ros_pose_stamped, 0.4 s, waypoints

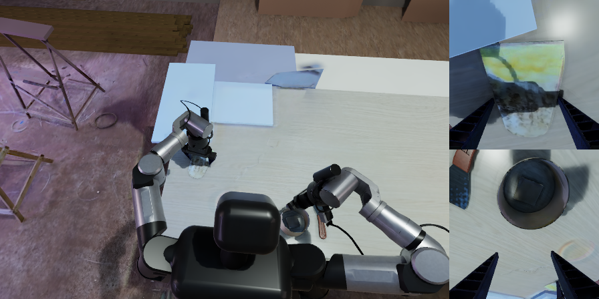R 272 -239 182, 14 19 -97, -63 78 6, 76. L 488 177 65, 1 0 -100, -21 -98 0, 98. Camera -112 16 1140, 53 4 -85, 8 -100 1
right_pose: {position: {x: 0.2723, y: -0.2389, z: 0.1816}, orientation: {x: -0.328, y: 0.937, z: 0.065, w: 0.098}}
right_gripper: {position: 0.0760}
left_pose: {position: {x: 0.4882, y: 0.1768, z: 0.0654}, orientation: {x: -0.994, y: 0.108, z: -0.005, w: 0.001}}
left_gripper: {position: 0.0977}

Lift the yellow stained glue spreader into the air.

right_pose: {position: {x: 0.2742, y: -0.2365, z: 0.1820}, orientation: {x: -0.332, y: 0.935, z: 0.067, w: 0.103}}
right_gripper: {position: 0.0766}
left_pose: {position: {x: 0.4829, y: 0.1725, z: 0.0675}, orientation: {x: -0.995, y: 0.102, z: -0.005, w: 0.000}}
left_gripper: {position: 0.0765}
